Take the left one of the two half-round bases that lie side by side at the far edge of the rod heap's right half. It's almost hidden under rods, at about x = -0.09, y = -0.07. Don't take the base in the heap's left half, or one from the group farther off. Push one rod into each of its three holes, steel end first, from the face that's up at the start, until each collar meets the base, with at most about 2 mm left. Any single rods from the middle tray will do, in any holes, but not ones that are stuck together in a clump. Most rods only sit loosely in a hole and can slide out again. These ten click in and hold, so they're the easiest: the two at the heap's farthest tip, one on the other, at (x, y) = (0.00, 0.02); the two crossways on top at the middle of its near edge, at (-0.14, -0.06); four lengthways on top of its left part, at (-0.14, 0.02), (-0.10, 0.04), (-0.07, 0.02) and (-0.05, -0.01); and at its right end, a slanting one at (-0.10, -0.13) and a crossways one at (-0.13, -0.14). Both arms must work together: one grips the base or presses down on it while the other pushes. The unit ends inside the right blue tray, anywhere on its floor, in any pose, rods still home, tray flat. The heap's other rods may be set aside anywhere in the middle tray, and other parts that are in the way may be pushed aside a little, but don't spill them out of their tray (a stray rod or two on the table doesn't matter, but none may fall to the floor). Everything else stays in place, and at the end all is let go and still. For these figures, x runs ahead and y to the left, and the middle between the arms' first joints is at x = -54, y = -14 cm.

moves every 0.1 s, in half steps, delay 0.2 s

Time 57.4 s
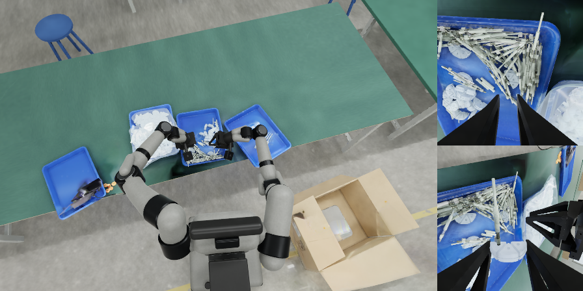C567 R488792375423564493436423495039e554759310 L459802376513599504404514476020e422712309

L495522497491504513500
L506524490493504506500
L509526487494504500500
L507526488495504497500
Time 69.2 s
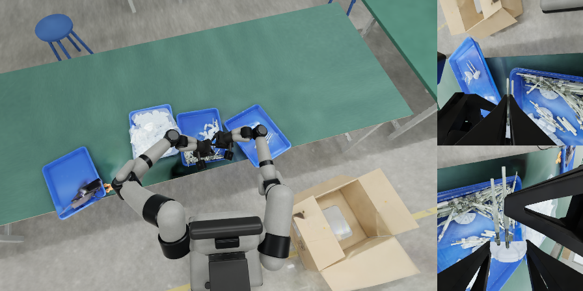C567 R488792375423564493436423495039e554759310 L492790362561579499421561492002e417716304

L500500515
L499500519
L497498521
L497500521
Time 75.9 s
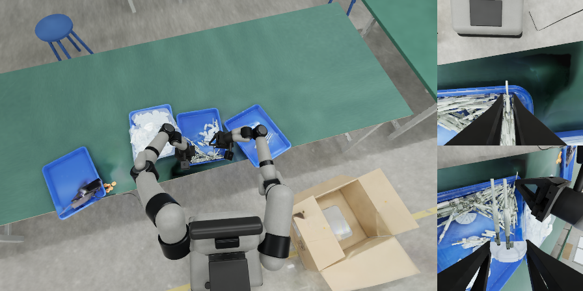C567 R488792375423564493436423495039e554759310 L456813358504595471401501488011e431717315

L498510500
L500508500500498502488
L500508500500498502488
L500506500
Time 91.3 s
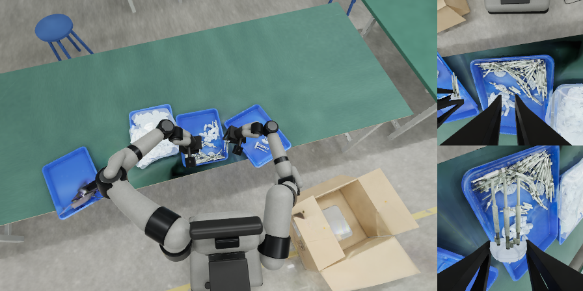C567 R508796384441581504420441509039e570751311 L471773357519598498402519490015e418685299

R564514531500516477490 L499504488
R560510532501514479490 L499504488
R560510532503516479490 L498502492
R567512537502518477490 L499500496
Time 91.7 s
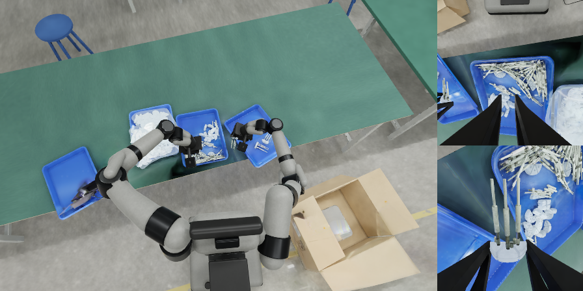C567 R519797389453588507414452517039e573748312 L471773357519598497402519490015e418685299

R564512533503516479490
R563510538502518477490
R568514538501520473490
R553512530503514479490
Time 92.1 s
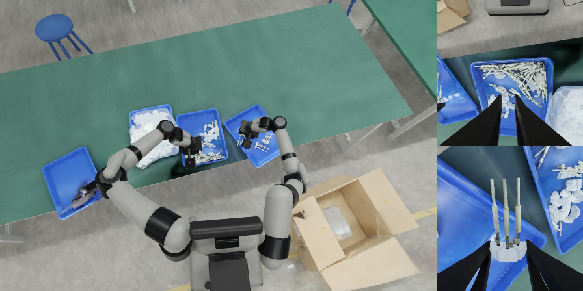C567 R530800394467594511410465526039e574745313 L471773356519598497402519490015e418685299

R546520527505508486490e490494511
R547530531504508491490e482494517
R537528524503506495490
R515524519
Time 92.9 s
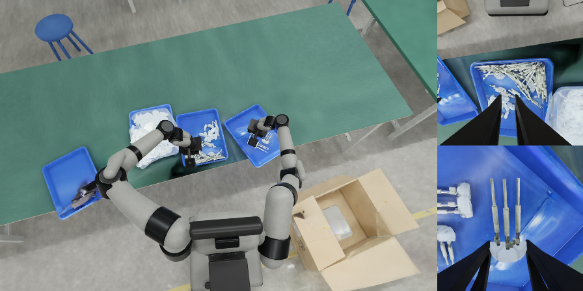C567 R545811401482598512409479536039e570743318 L471773356519598497402519490015e418685299

R511504518
R508504516
R505502513
R505502513
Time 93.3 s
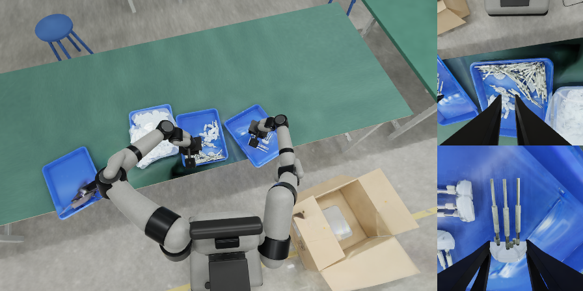C567 R546815401482598512409479536039e568741320 L471773356519598497402519490015e418685299

R509504512
R509504512
R507500513506500499490
R506496515506500499490
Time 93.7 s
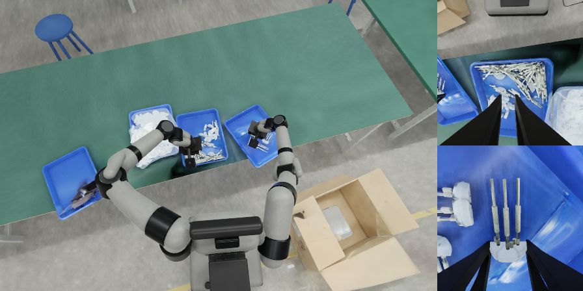C567 R546817401482598511409479536039e566740321 L471773356519598497402519490015e418685299

R508494515506500499490
R508492515506500499490
R510492514506500499490
R510492514506500499490
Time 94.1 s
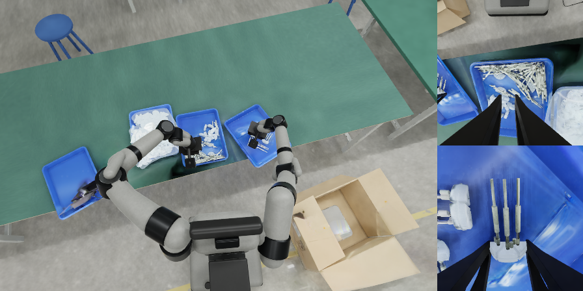C567 R546818401482598511409479536039e566740321 L471773356519598497402519490015e418685299

R510492514506500499490
R509494510
R505500503
R504502499
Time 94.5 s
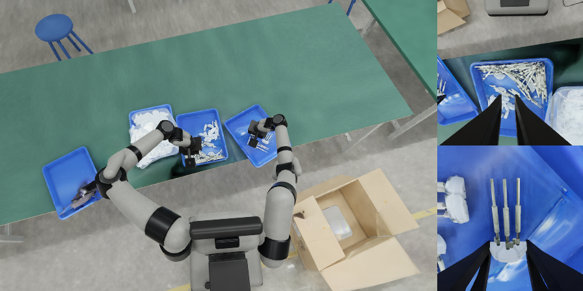C567 R546817403481597513409478536039e565739322 L471773356519598497402519490015e418685299

hold
hold
hold
hold
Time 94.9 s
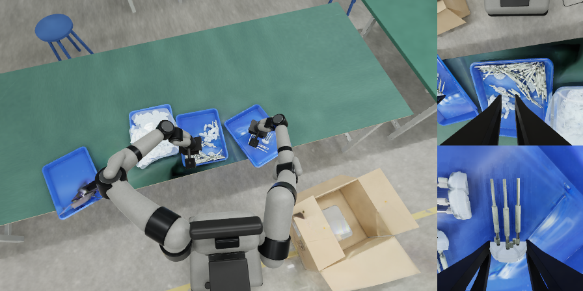C567 R547817403482597513409478536039e566739322 L471773356519598497402519490015e418685299

R500502498500500502517
R500502498500500500517
R500504498500500500516
R498504499
R499504496
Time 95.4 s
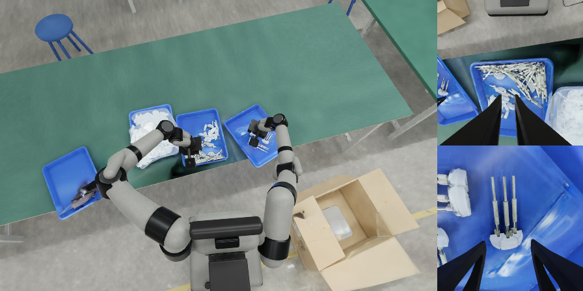C567 R547816403482597514409478535053e566739322 L471773356519598497402519490015e418685299

hold
R500504498
R506482490
R510456489
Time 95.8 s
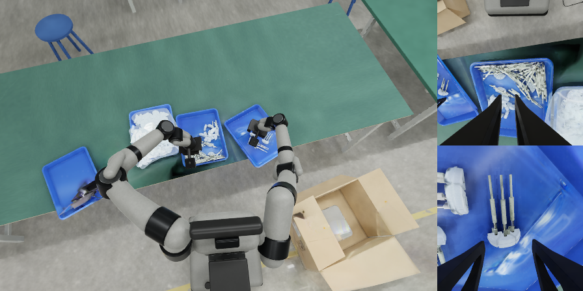C567 R546816404482597515409478535054e567739321 L471773356519598497402519490015e418685299

R516438483
R524440473
R526440463
R527438462
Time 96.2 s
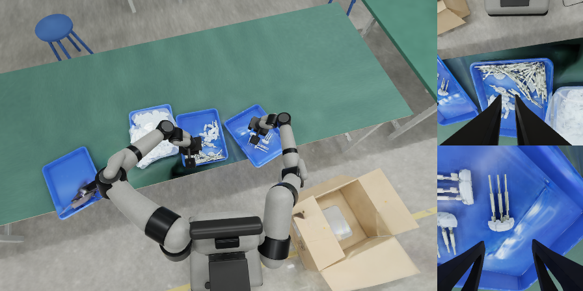C567 R547805402481597515409477535054e573741317 L471773356519598497402519490015e418685299

R520466474
R514496488
R506512492
R503508495
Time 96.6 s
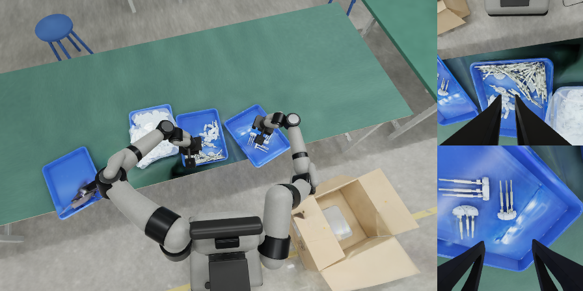C567 R550794397481597516409477534054e582741311 L471773356519598497402519490015e418685299

R503506497
R503506497
R503504497
hold
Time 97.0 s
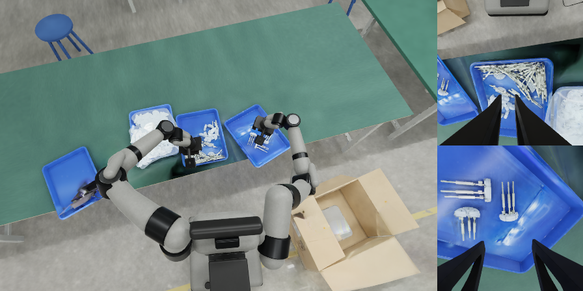C567 R550795397482597515409477535054e582741311 L471773356519598497402519490015e418685299

hold
hold
hold
hold
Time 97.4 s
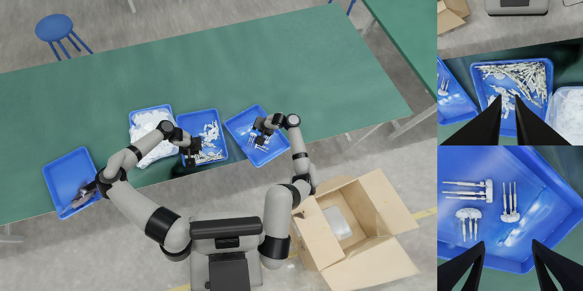C567 R551795397482597515409478535054e582742311 L471773356519598497402519490015e418685299

hold
hold
hold
hold
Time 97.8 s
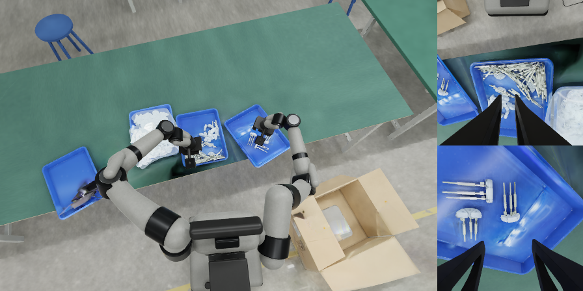C567 R551796397482597515409478535054e582742311 L471773356519598497402519490015e418685299

hold
hold
hold
hold
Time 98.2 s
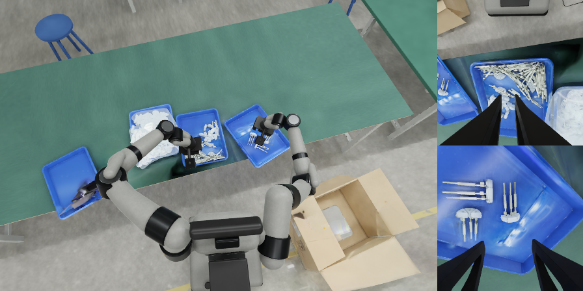C567 R551796397482597515409478535054e582742311 L471773356519598497402519490015e418685299

hold
hold
hold
hold
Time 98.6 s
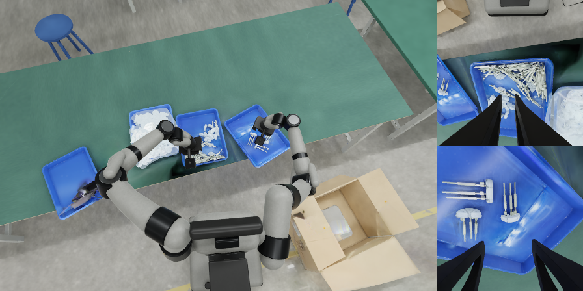C567 R551796397482597515409478535054e582742311 L471773356519598497402519490015e418685299

done
